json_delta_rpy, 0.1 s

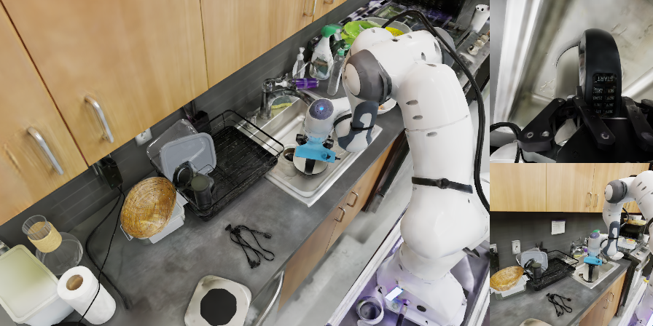R 485 -330 50, 16 -36 -92, 90 43 -1, 41. Camera 86 558 1052, 42 -50 -76, -76 -64 0

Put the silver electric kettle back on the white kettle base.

{"arm": {"position": {"x": 0.6, "y": -0.3, "z": 0.1}, "grip": 0.11}}
